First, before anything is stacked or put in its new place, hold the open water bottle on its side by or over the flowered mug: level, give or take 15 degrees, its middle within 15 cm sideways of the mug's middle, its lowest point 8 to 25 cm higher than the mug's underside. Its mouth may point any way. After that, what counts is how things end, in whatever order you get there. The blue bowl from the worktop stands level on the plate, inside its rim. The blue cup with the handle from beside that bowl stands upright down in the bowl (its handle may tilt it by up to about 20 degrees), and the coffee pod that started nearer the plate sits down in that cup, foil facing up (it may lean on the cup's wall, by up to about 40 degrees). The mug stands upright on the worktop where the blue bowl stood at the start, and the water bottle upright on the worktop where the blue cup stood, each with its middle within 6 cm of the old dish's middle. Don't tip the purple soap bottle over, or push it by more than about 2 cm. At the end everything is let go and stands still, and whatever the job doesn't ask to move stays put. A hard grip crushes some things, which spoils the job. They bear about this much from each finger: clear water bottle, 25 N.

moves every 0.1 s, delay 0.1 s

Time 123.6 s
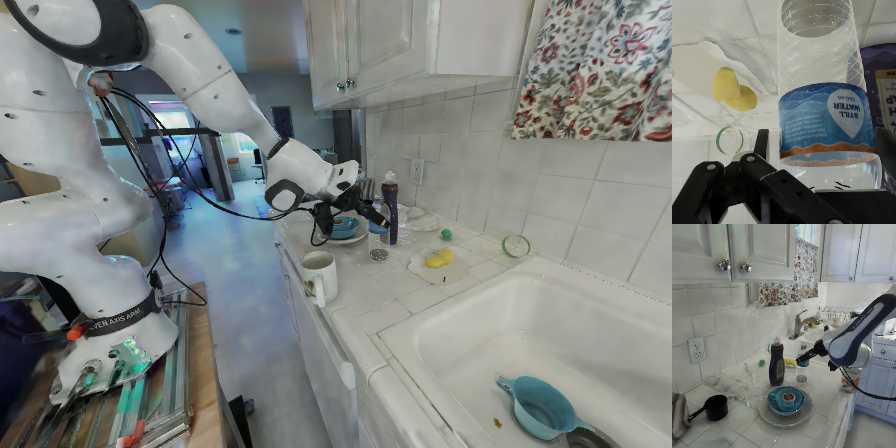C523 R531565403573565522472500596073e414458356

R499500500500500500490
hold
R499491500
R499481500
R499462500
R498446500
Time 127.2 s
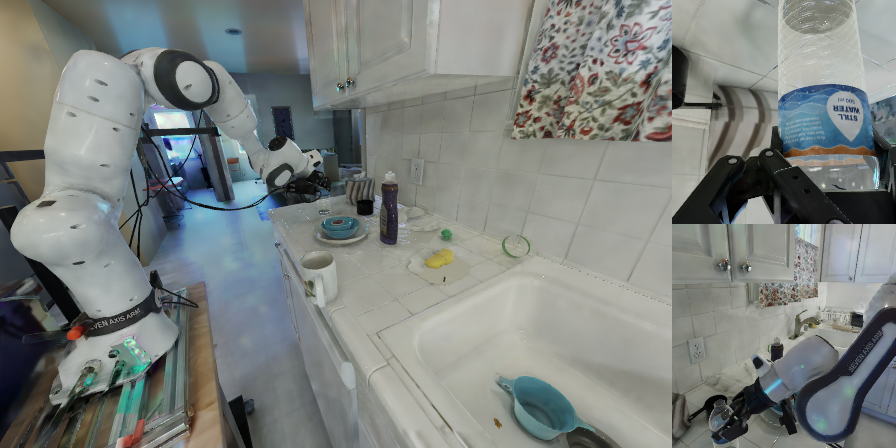C523 R483564512537565566413500549059e413469391

R501502503
R501502503
R501502502
R501502500
R501502499
R500502499
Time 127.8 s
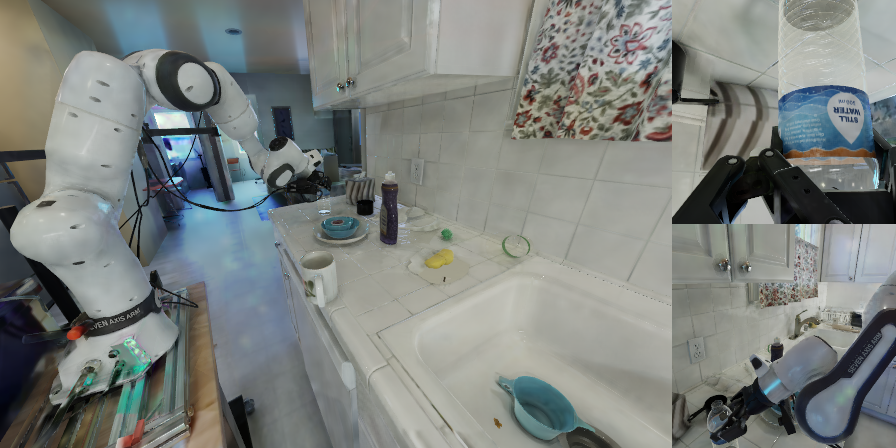C523 R483564513537564567412501548059e413470391

R500502499
R499502499
R499502499
R498502499
R498501500
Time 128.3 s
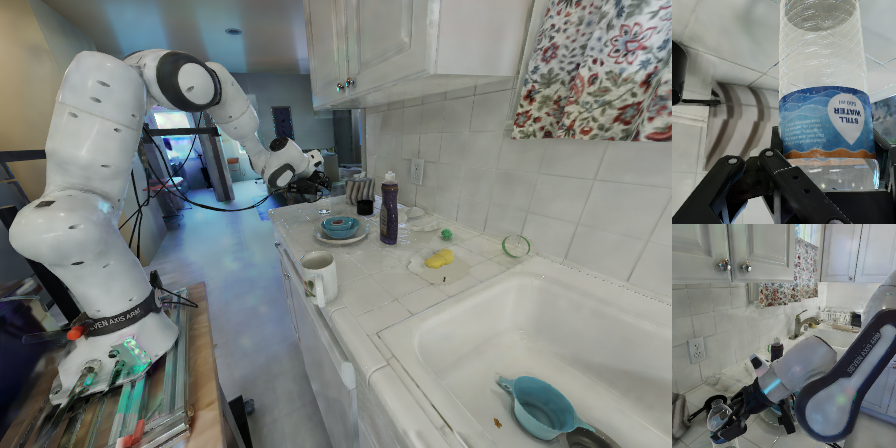C523 R484564513537564567412500548059e414470391

R498501500
R498501499500500500522
R499501499500500500522
R499500499500500500520
R500496500500500500511
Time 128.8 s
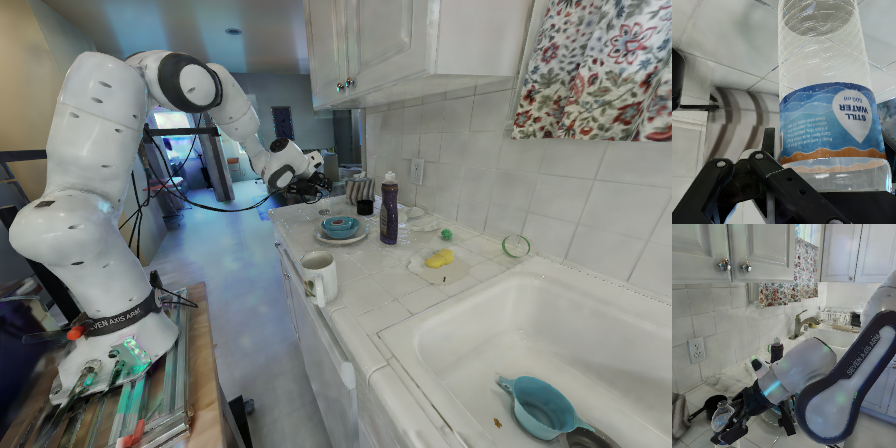C523 R483566513537565567412500548073e414470391

R498483496497500501500
R496472492494500503500
R492454485489500506500
R491455486490501506500
R486441481488501508500
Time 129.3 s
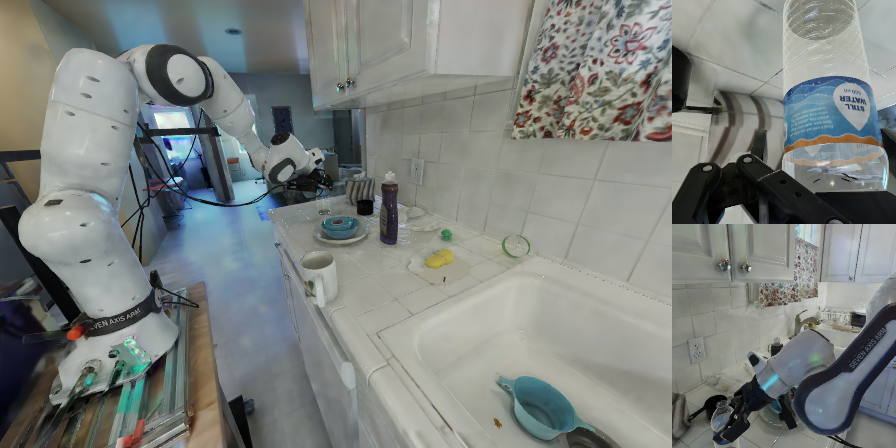C523 R483562511535570562412501548080e408467391

R485448467488505508500
R487454451488508509500
R490471430492515507500
R490488413495521506500
R487500402497524505500
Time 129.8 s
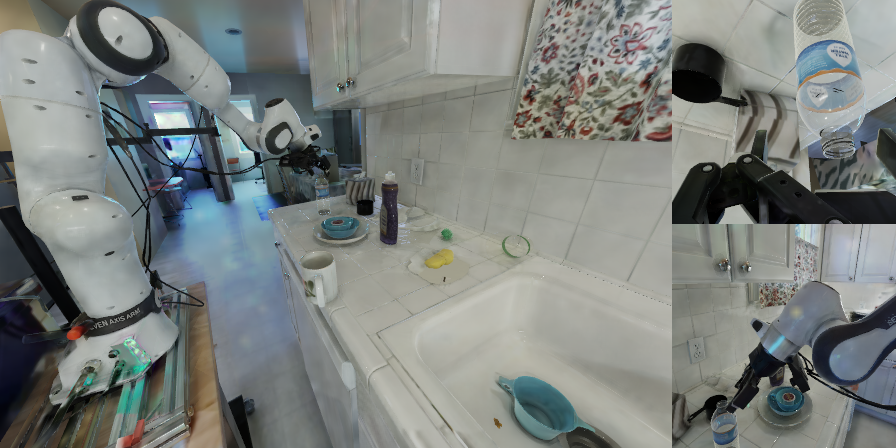C523 R482546499535579550417501556080e395457381

R484505398498525505500
R483503399500525504500
R483501400502526504500
R485500400502526503500
R486499399502526503500
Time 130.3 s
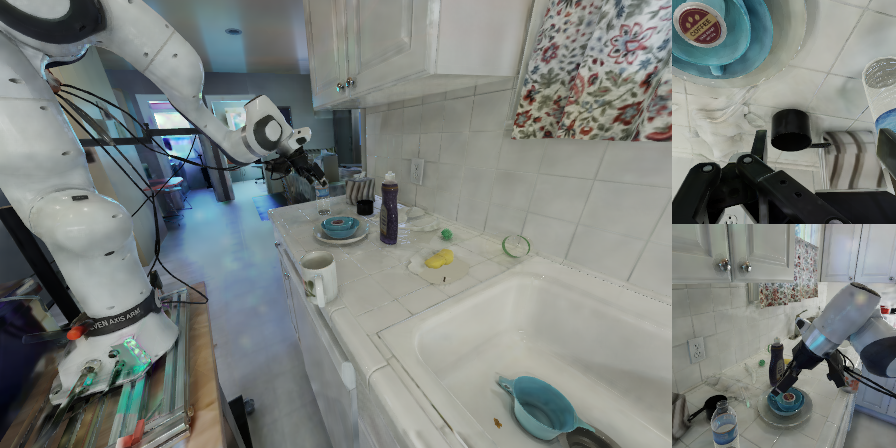C523 R481550464546582534439501579080e387450362

R486499400501526503500
R486498401500527502500
R487498402500527502500
R488498402500527501500
R488499403500526501500
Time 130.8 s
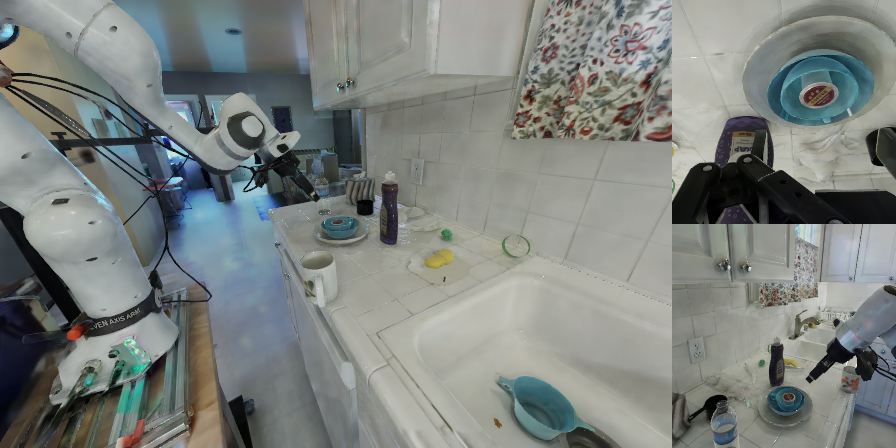C523 R480552429552584518468499595080e373449345

R488499403499526501500
R488500404499526501500
R489499406500526500500
R489499416500524500500
R490499425500521500500
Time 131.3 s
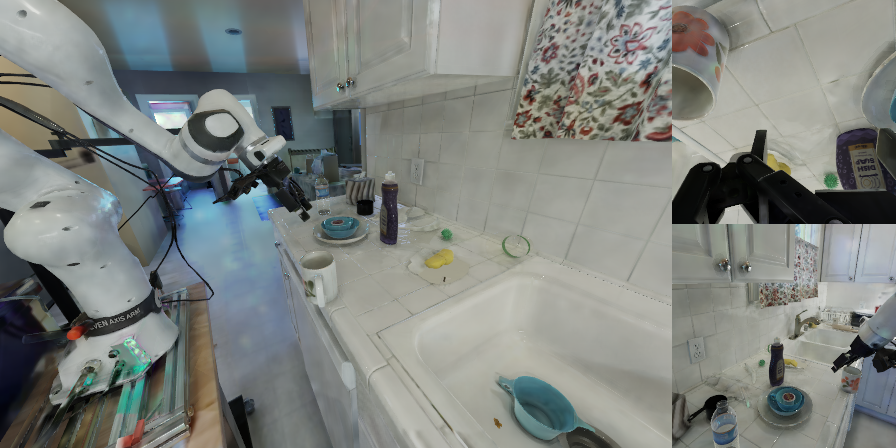C523 R479554394553585499501500600080e357452336

R491499444500516500500
R492498460500512500500
R494498477501507500500e486508487
R495497487501504500500e492506487
R496497493
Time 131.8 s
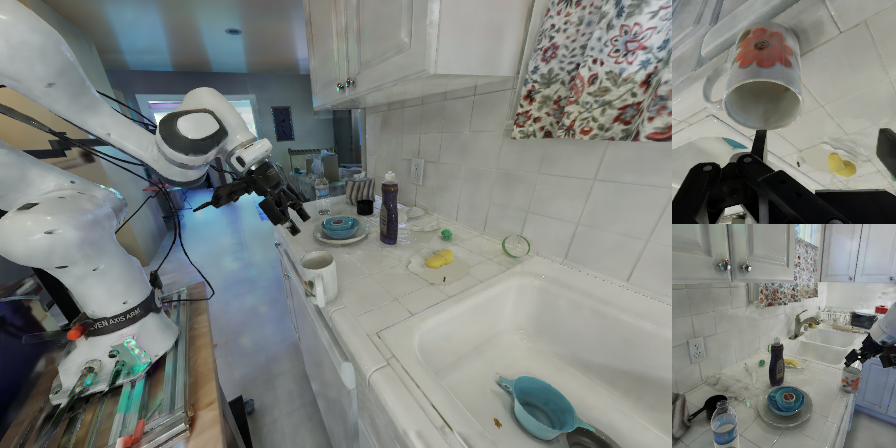C523 R478555377553584490518500598080e348455334

R495497497
R495497499
R495498499
R496498499
R497498500
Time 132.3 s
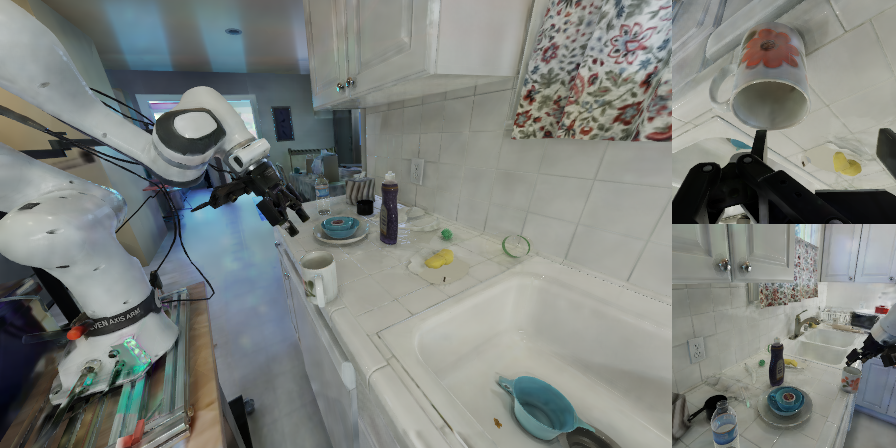C523 R477555375552585490519500598080e347455332

hold
hold
hold
hold
hold
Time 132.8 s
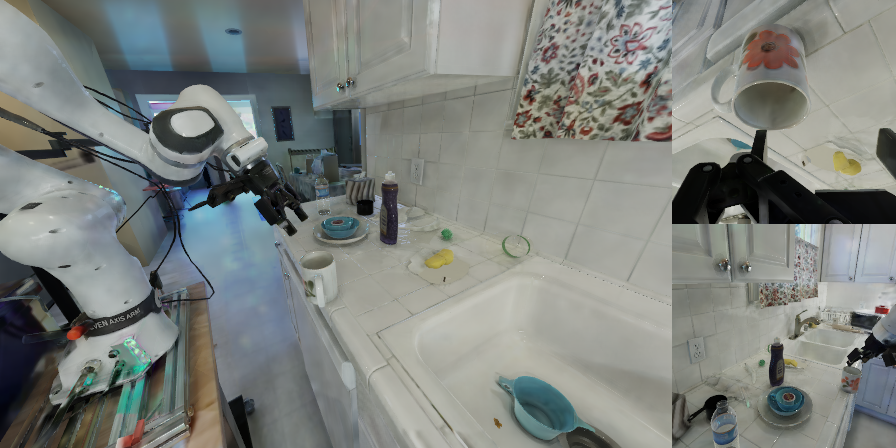C523 R476554375552585490519500598080e346456331

R509509499500500501466
R517517497500500501466
R527530496500500500468
R536539497500500500477
R536543498500500500486
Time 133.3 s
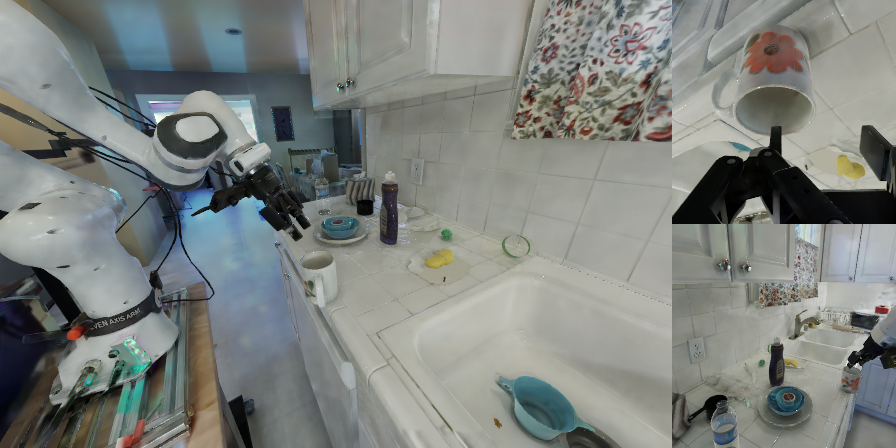C523 R478558374553584489520500598055e350454334

R532543500
R526538503
R522532505
R518523506
R515516507
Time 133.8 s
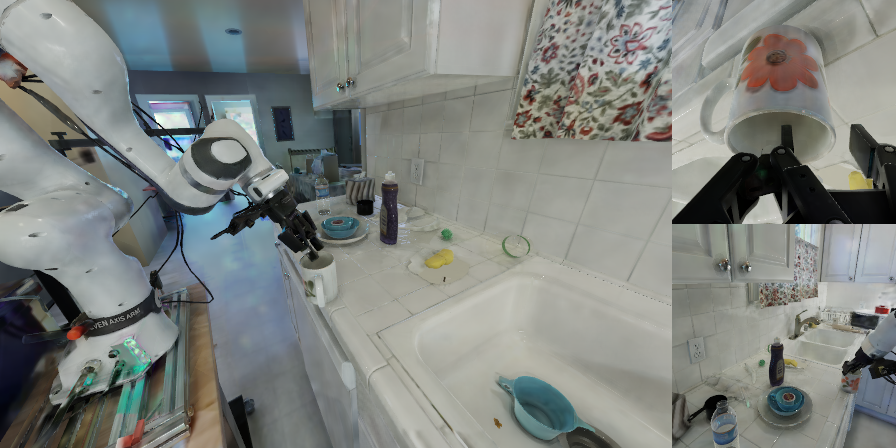C523 R485571372552584487521502598046e367449345

R512510507
R510506507
R508503506
R507502506
R506502506502498500500
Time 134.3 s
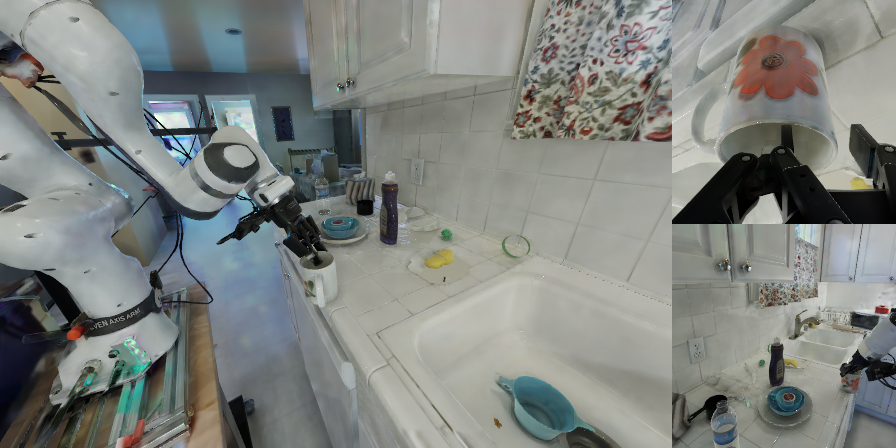C523 R487573372552585487521502598046e373448347

R506502506502498500500
R506503505
R504503503
R503502502
hold
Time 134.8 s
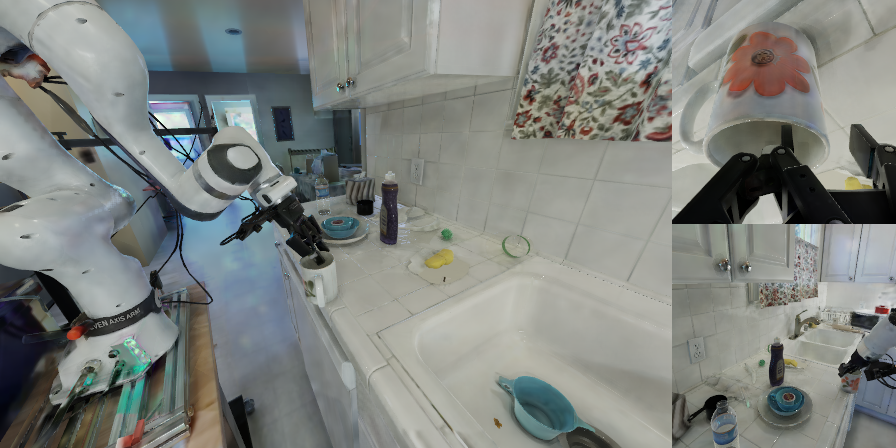C523 R488574373552585489520500598046e374448348

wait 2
R499498499
R499499499
R499499499
R499499499
R499499499
R499499499
R499499499
R499499499500500500460
R499498499500500500460
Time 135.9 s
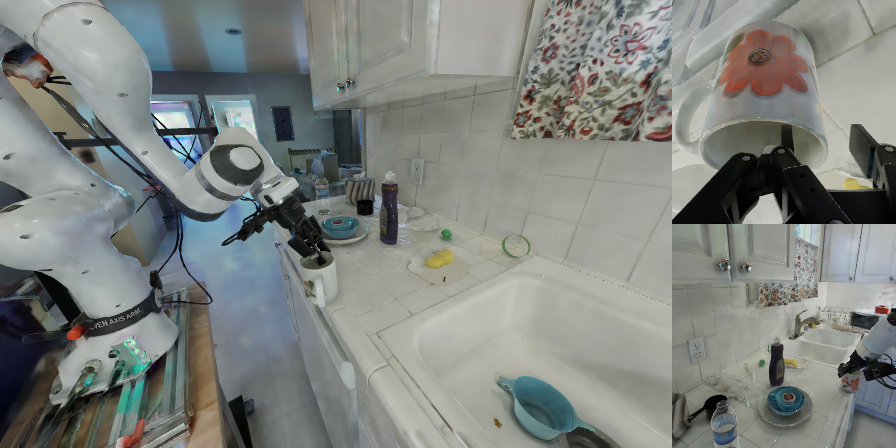C523 R489574374552585490519500598045e375448349

R499498499500500500460
R499499499500500500465
R498499499500500500475
R498500499500500500484
R498498499500500500492
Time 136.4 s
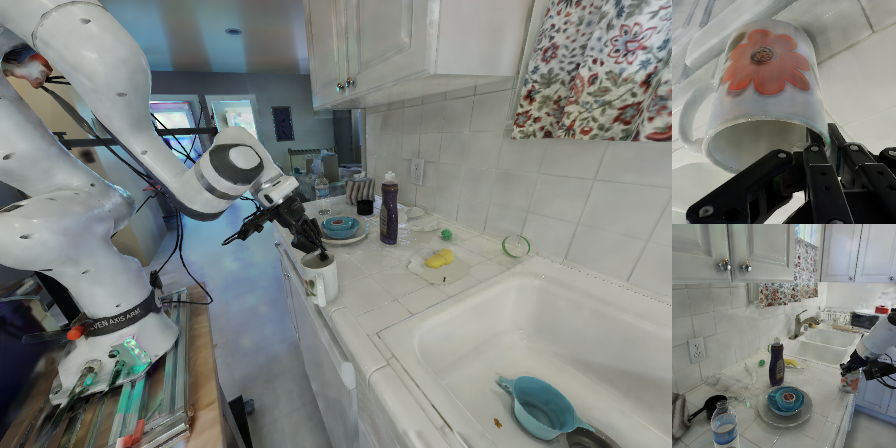C523 R489574374552585490519500598009e375448348

R498496499500500500492
R498479500500500500492
R498462501
R493453517500496500492
R485451532499492500492
R474463555499487500492
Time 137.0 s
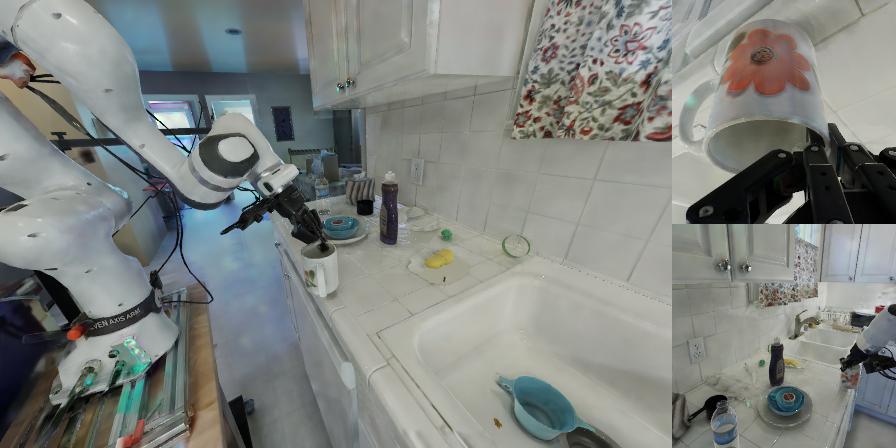C523 R489566376552585491518499598009e369449345

R467474570499484501492
R464483579499482501492
R464486583498481501492
R466488583498480501492
R468489583498480501492
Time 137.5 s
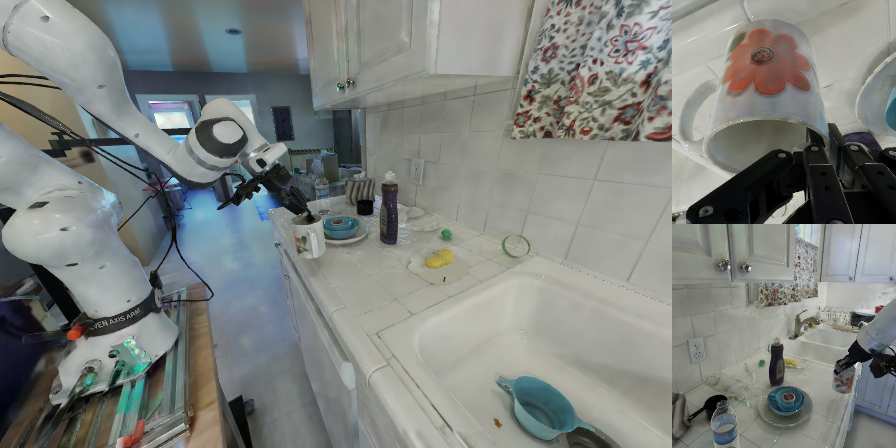C523 R478558403554584504496498600009e362450339

R472489584498481501492
R475492587497481501492
R477497590497481501492
R478502592497480501492
R479507595497480502492
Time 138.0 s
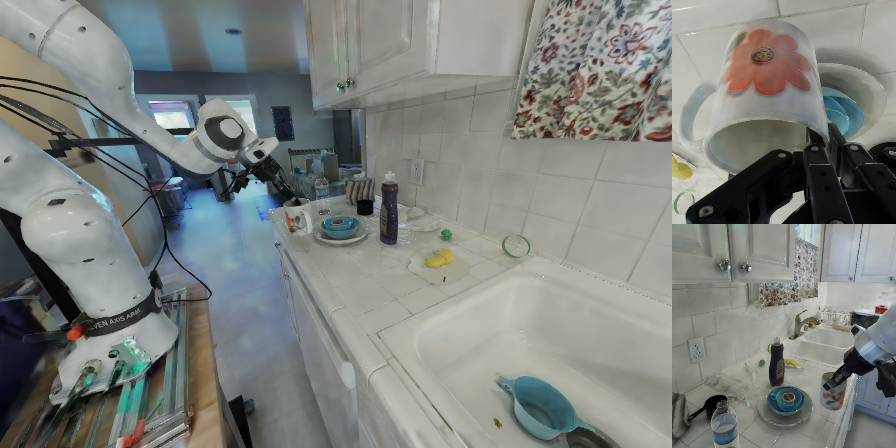C523 R465555433552584517470499595009e366449342

R479510597498480502492
R479514600499479502492
R479517602500479502492
R479519603500479502492
R479521603500479501492
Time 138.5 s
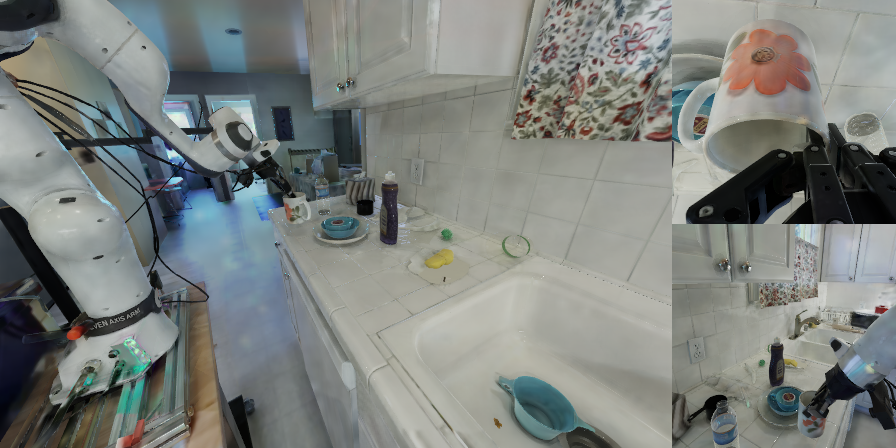C523 R455558464546584528447501585009e378449357

R478522603500479501492
R478522603500479501492
R483526585500483501492
R488529567500488501492
R494529545500492501492
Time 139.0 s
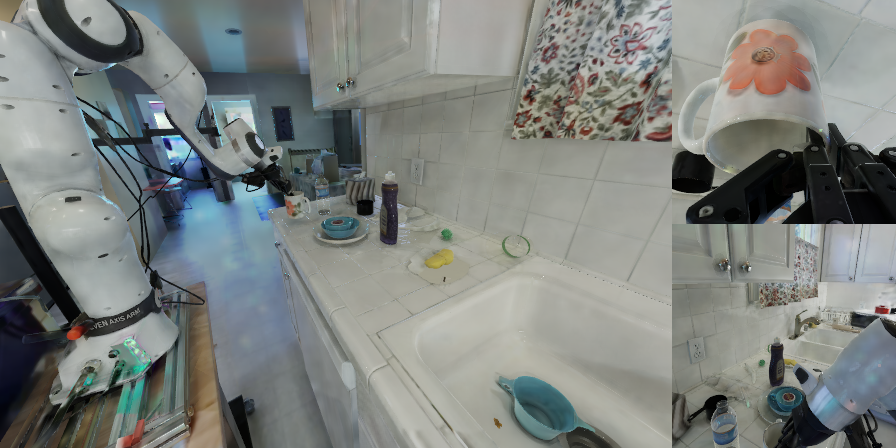C523 R446565494537585537429501570009e389453376

R497526531501495500492
R499519521501497500492
R500512516
R499506514
R498501514
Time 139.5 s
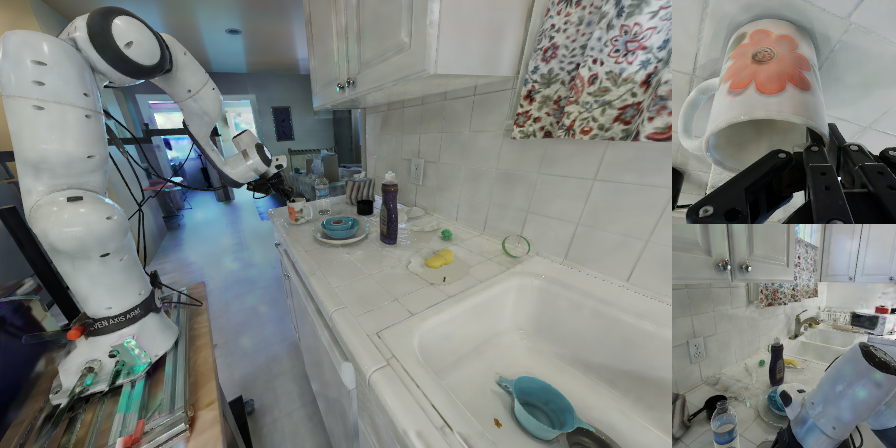C523 R446574500535586538425501566009e394458384

R497501513
R496501513
R497501513
R497501511
R499501508
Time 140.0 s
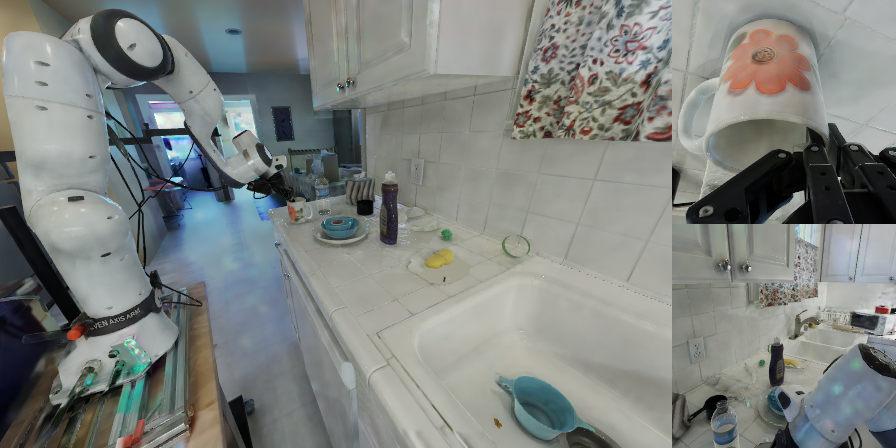C523 R446574502535585539425500566009e395458385

R500501504
hold
hold
R500501498
R499501498
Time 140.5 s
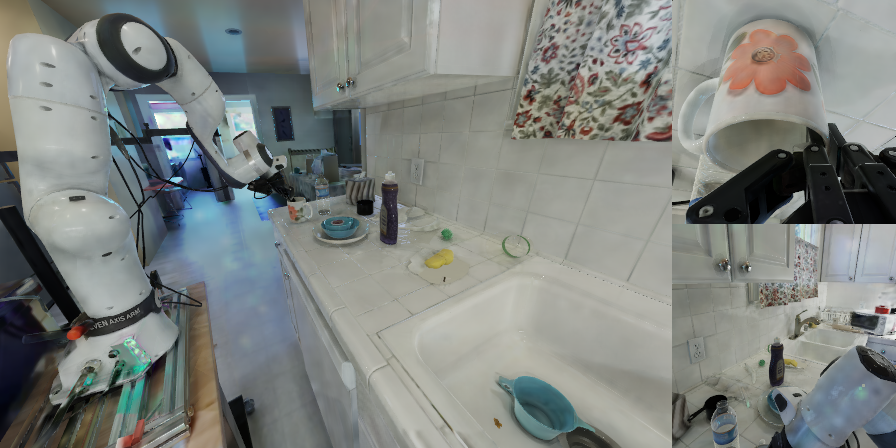C523 R446574504535585540425500566009e395459387

R499501498
R499501498
R499501498
R499501498
R499501498
R499501498
R499501498500500500540
R499501498500500500540
R499501498500500500540
R499501498500500500540
R495492494500500500540
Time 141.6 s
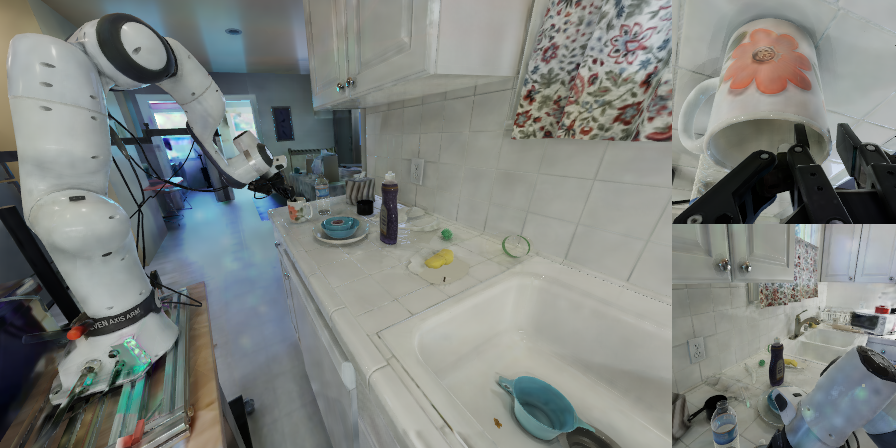C523 R446574504535585540425500566031e395459386

R492483490500500500540
R483464482500500500540
R474449475499500500536
R469444471498500500527
R468447467497500499519
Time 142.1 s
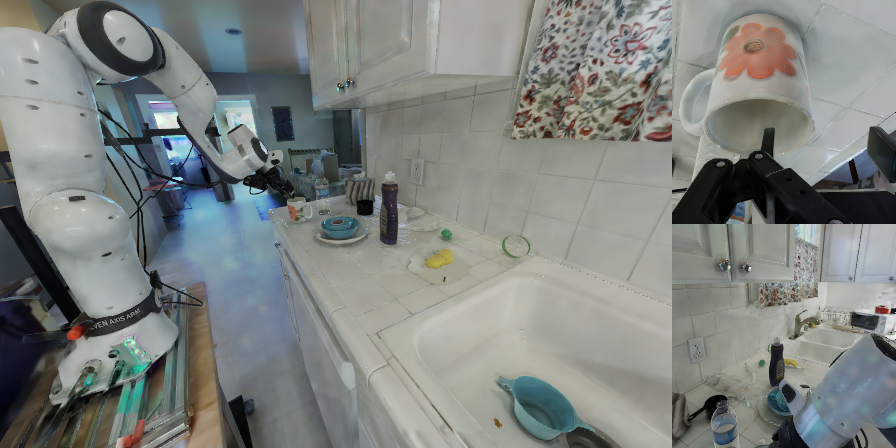C523 R442565503535584542425497566074e391456381

R475460469496499499511
R481474472495499500500
R489488478495499500500
R493497484495499500500
R495501489495499501500
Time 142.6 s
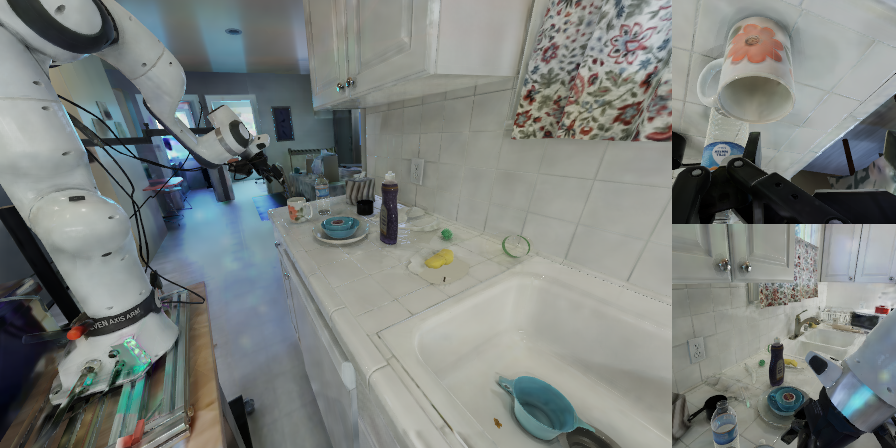C523 R434552497536583543425498566088e382451369

R496502491496499501500
R497501493496499501500
R497500493496499500500
R497499494497499500500
R498498496
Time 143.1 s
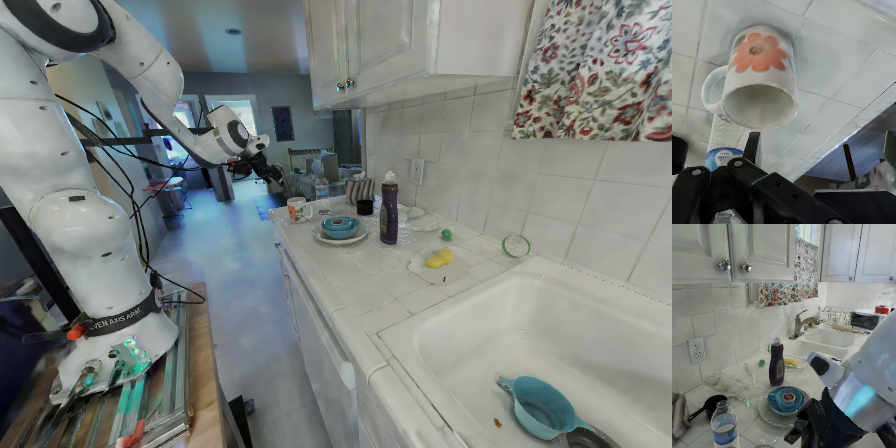C523 R434553495535584541425499566088e382450368

R499498497
R501500498
R502501499
R502501500
hold
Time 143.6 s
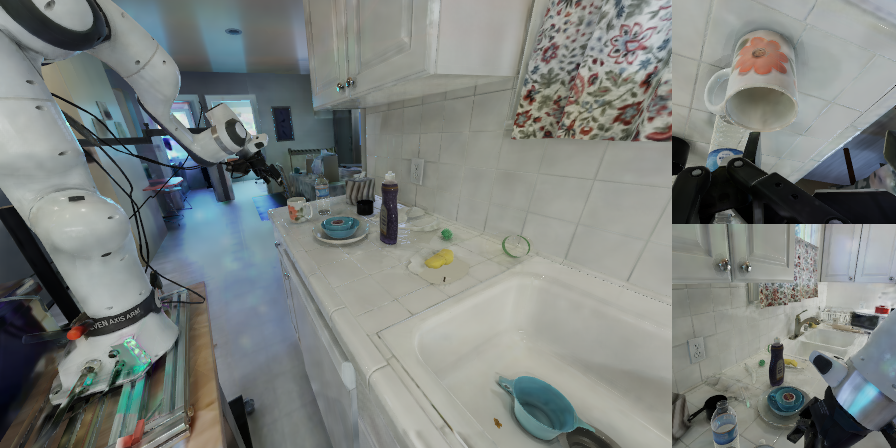C523 R433552494535585540424500566088e381450367

hold
hold
hold
hold
hold
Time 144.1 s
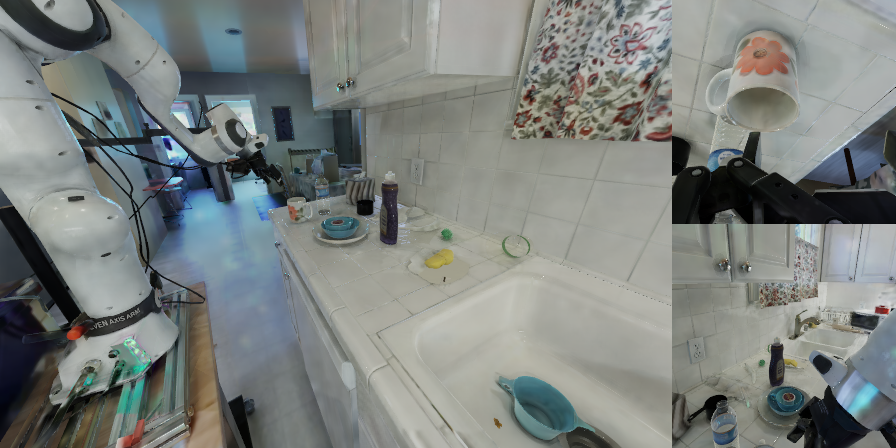C523 R433552494535585540425500566088e381450367

hold
hold
hold
hold
hold
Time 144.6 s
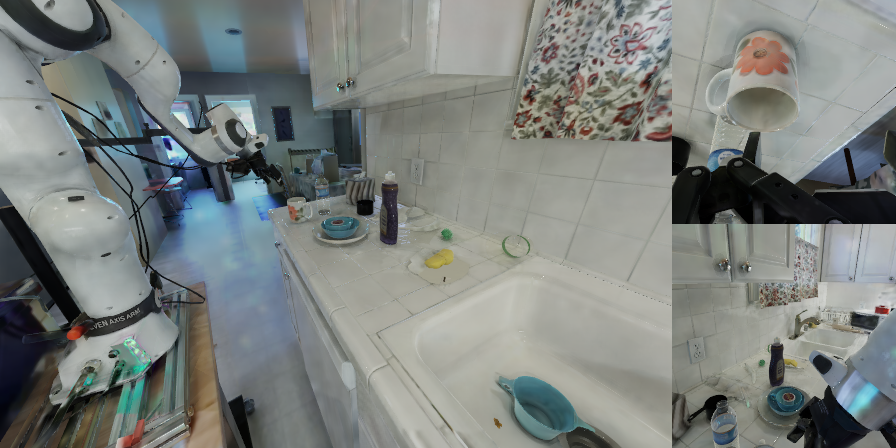C523 R433552494535585540425500566088e381450367

hold
hold
hold
hold
